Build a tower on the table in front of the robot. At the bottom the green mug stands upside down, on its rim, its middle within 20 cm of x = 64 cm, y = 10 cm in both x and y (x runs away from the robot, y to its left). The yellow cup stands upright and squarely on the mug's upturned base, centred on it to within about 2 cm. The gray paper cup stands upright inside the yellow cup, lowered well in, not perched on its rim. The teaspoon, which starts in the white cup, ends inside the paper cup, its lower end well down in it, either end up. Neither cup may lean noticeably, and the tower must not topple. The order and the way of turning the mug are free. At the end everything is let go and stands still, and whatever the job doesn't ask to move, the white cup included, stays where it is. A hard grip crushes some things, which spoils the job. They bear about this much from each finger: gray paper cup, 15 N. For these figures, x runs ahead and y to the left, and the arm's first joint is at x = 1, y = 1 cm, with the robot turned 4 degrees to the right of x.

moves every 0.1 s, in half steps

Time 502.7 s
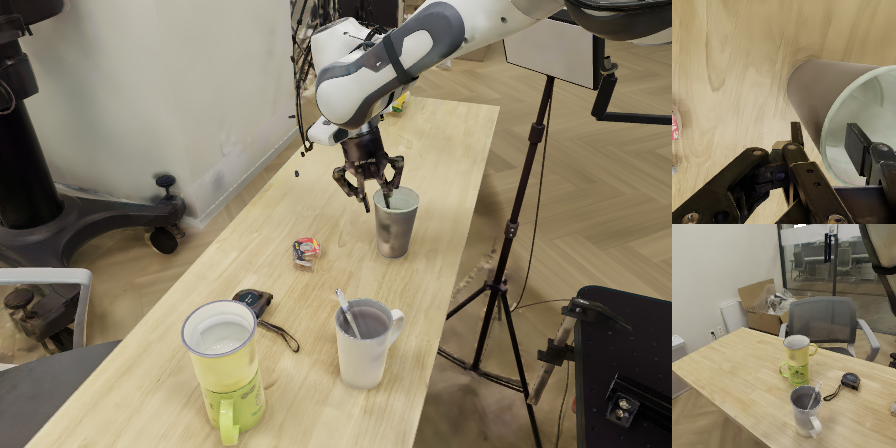C536 R520636449526596495596473490029e573519371

R497514516507500498476
R497512516507500498484
R497510513505500497493
R498506509
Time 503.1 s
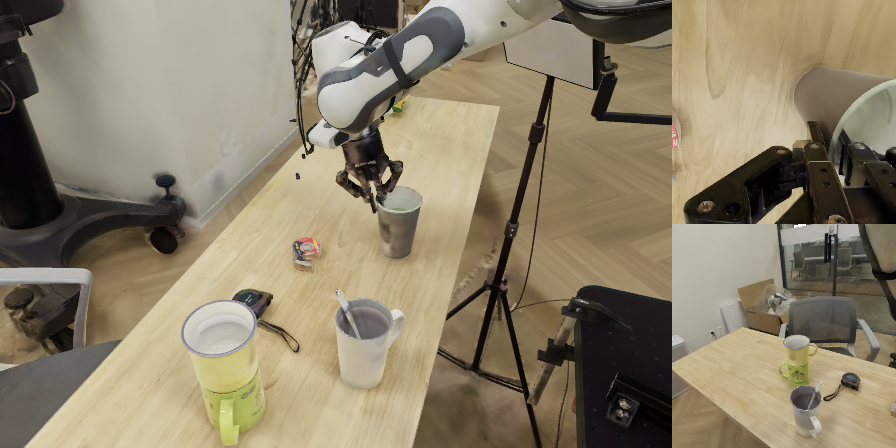C536 R521638450527596496596473489008e573520371

R495502506
R494498508
R495498506
R499498504
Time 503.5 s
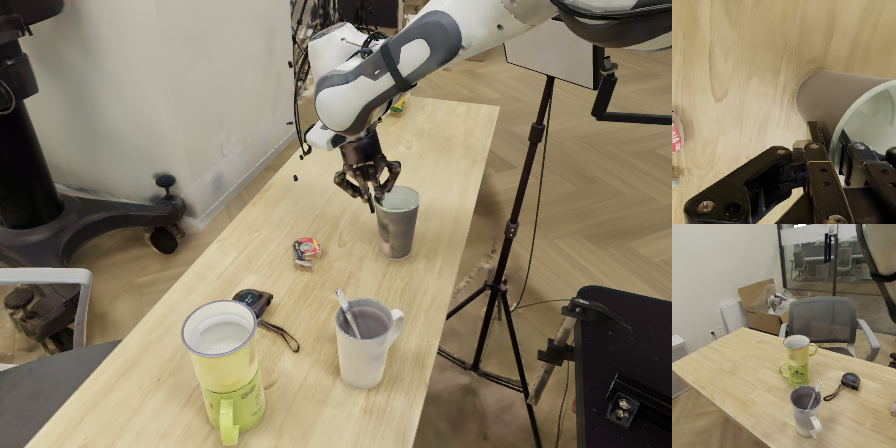C536 R520638451527596498596473489008e572520371

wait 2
R504498498
R505498497
R511494496
R515492494
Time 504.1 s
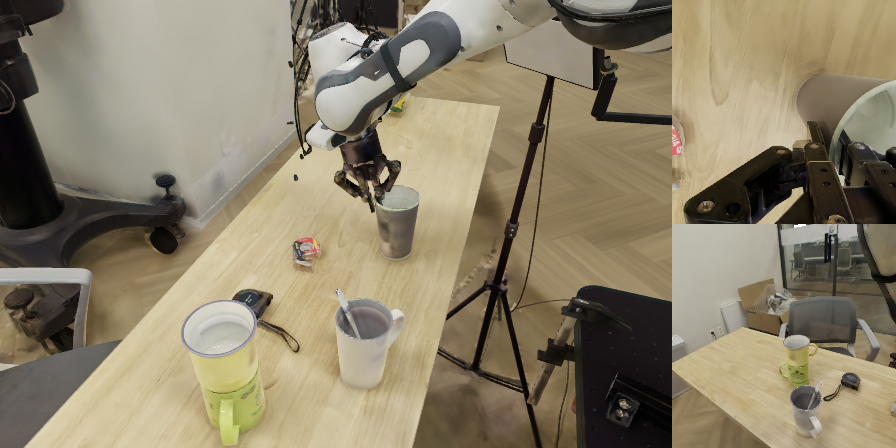C536 R520638452527596498595473489008e572521371

R521484494
R525476492
R526458490
R526442487
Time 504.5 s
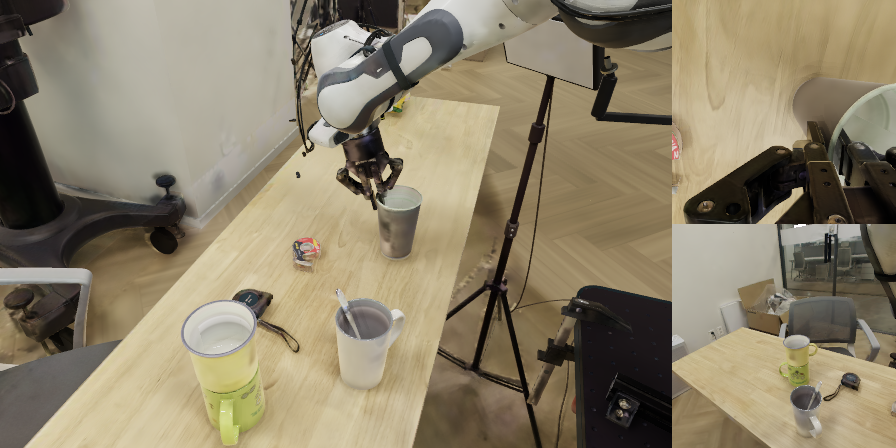C536 R521636453527596498595473488008e573520371

R524430483
R519424479
R517434475
R514446473494496501500
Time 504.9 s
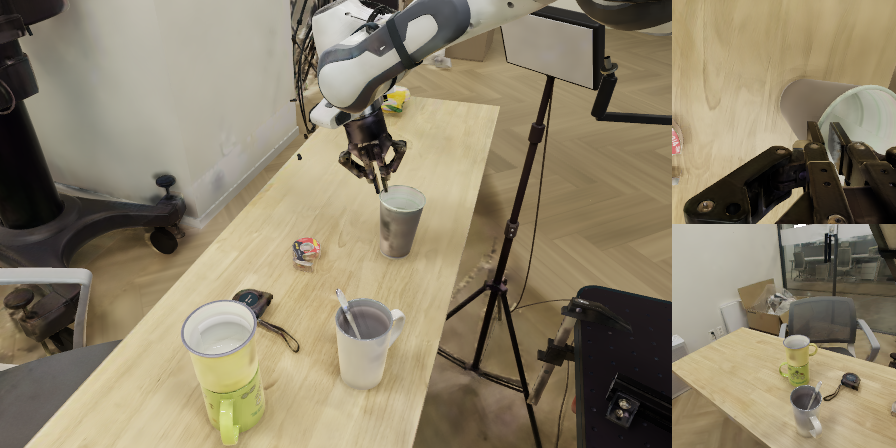C536 R522628454528596500595472487008e574516370

R514466470493496502500
R512480469493496502500
R511488470492498504500
R511490470492498504500
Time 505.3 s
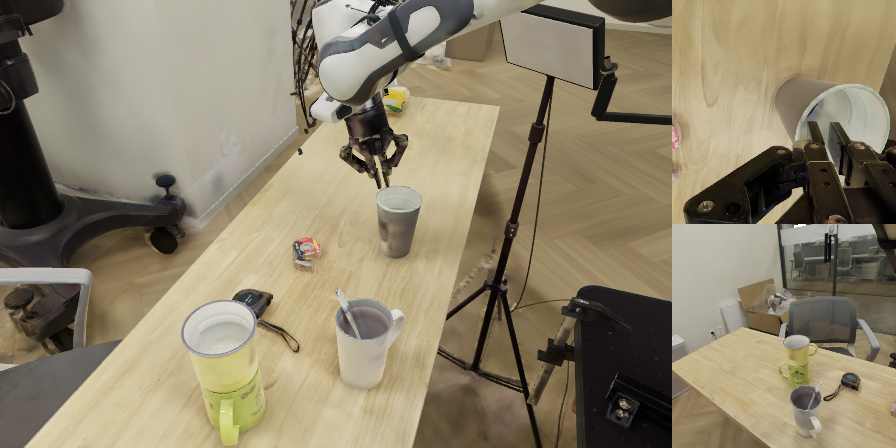C536 R523626454529596500595472487008e574514369

R510490472492498504500
R509490473492498504500
R506490474495498503500
R505494478
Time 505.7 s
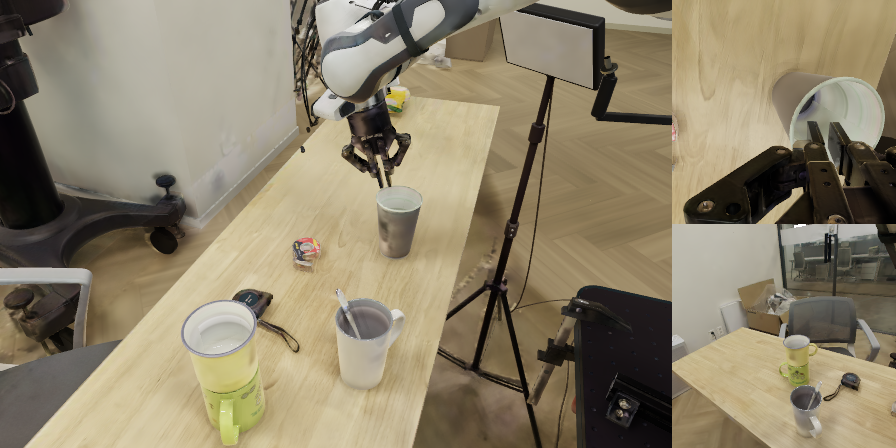C536 R524624452528596498595472488008e575512368

R504498483
R500502490
R498506499
R496506505
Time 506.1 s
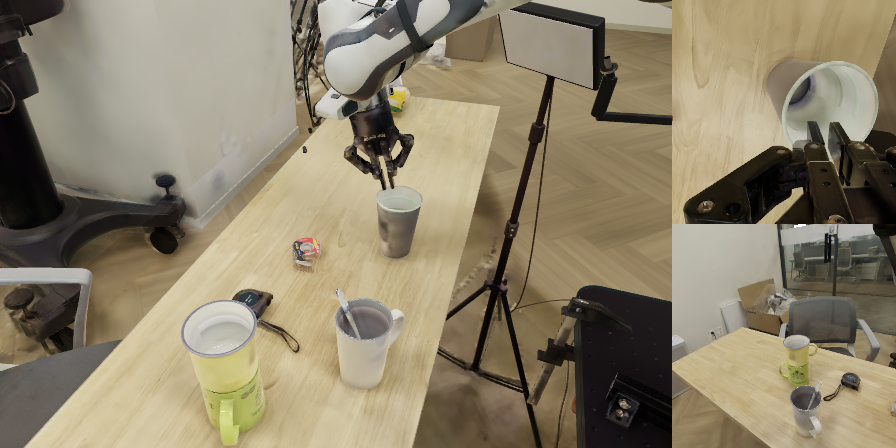C536 R525624450528596497595472489008e576510367

R495506509
R495504509
R495504509
R495504506
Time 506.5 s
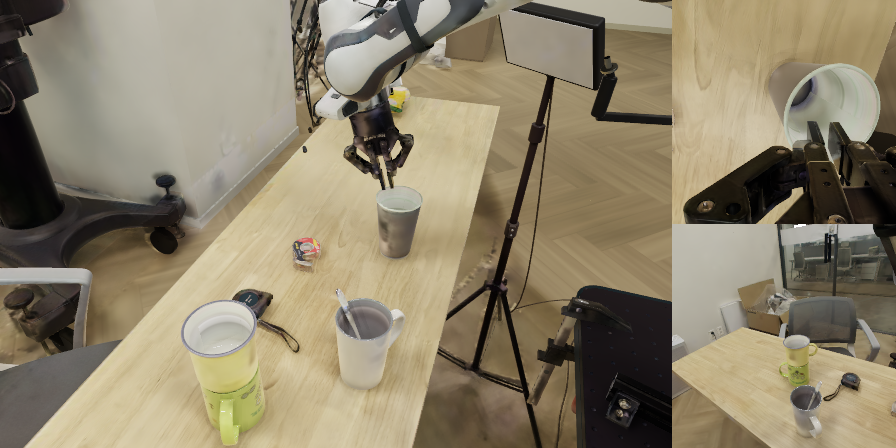C536 R524624450527596497596473489008e576510367

R496504505
R497504503
R497504503
R497504503
R497504503
R497504503
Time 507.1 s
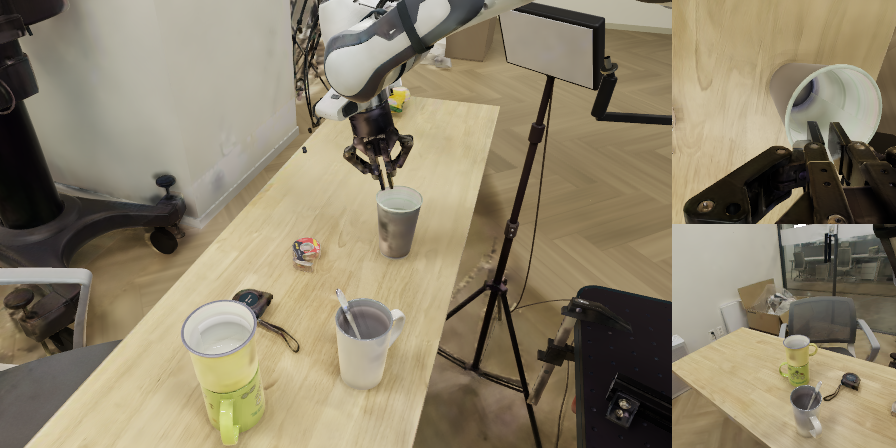C536 R524624450527596497596473489008e576510368

R499502504
R499500504
R499498504
R499498504
R499498504
hold
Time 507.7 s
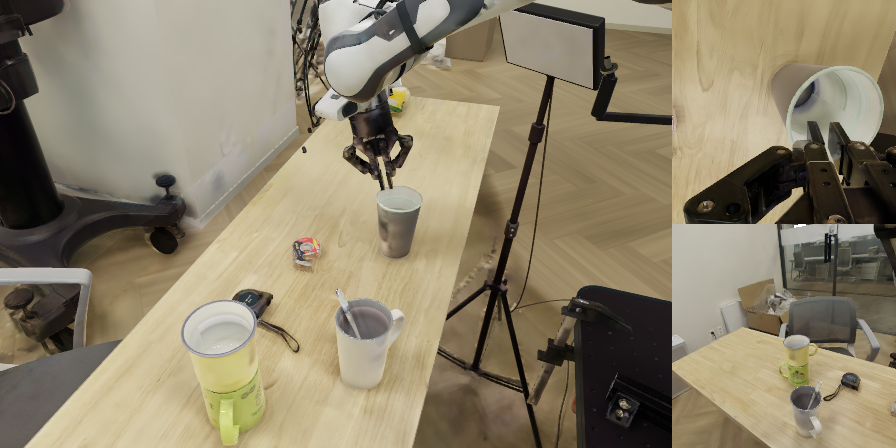C536 R524624451527596498596473489008e576511368

hold
hold
hold
hold
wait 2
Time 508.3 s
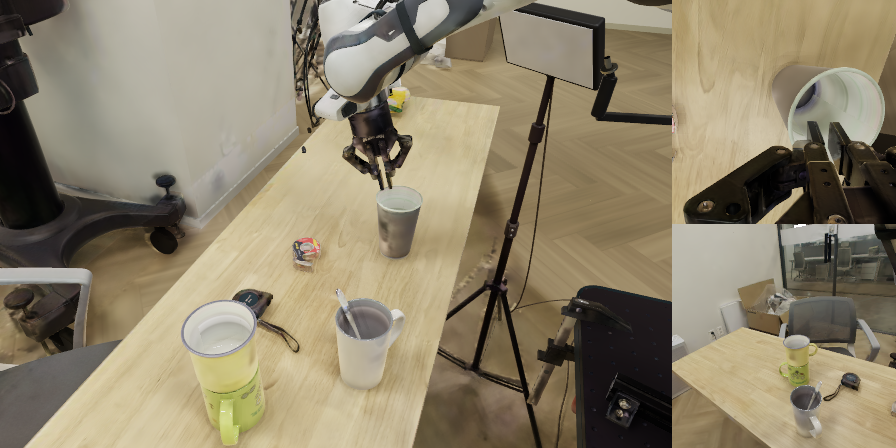C536 R524624451527596498596473489008e576511368

R498498499498500499529
R493500499498500499529
R484500500498500499526
R477502500498500499518
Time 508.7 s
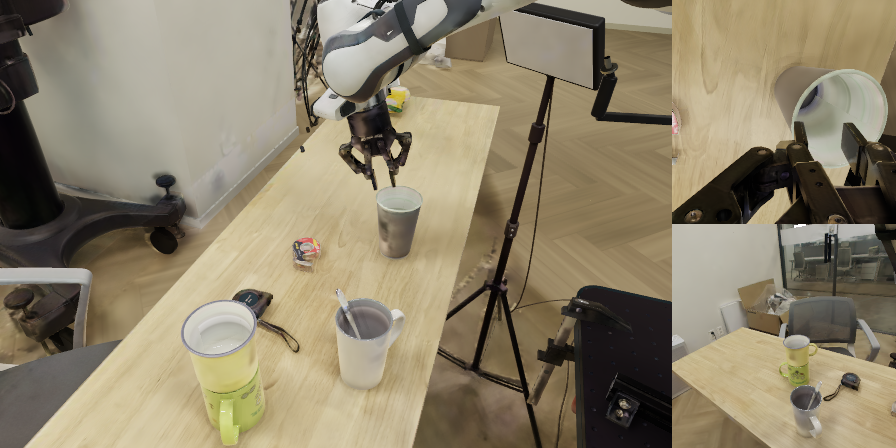C536 R523624451526596498596474489032e576512368

R473510499498500499510
R473518499
R483532499
R496542499
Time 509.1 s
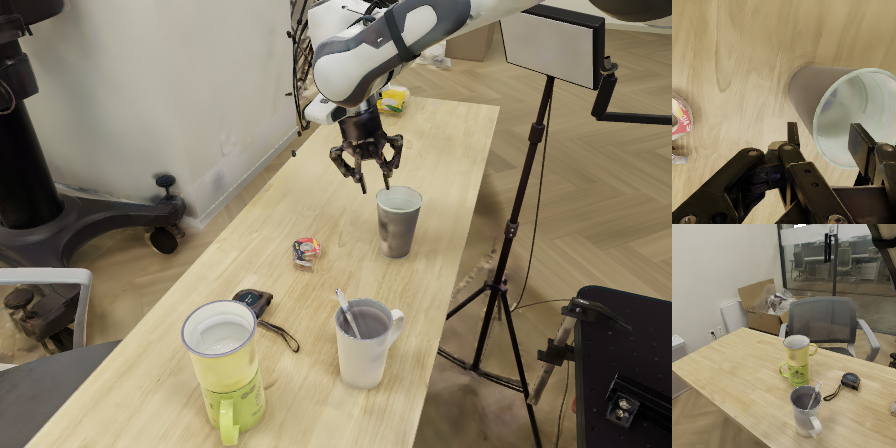C536 R519627451526596498596474490038e574515369

R506550499
R512554502
R510548503
R506542505
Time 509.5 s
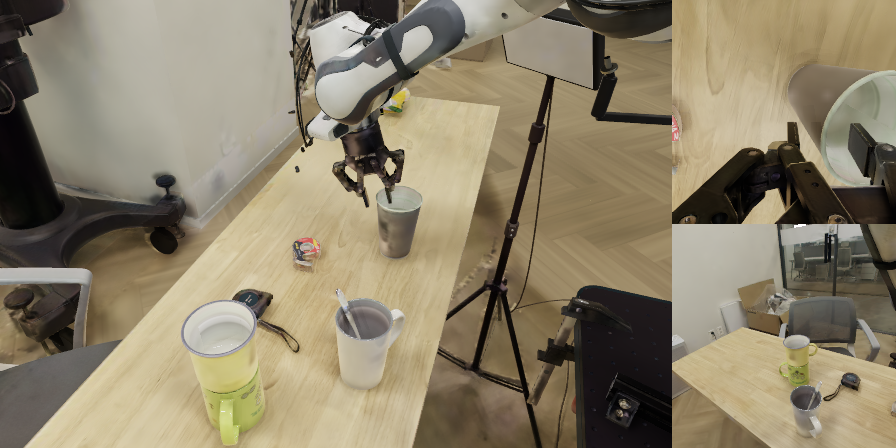C536 R521635450527596496596472490038e573518370

R503528505
R503520505
R501510506
R501504506
